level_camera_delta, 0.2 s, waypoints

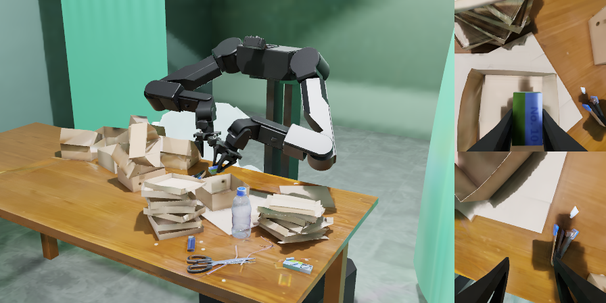R -75 724 1948, 7 98 -18, -97 11 23, 51. L -37 703 1753, -53 85 -7, -48 -23 85, 30. Camera 843, 0 34 94, 100 0 0

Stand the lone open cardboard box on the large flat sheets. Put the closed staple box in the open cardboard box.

R480510520499509499502 L490540520502496498494
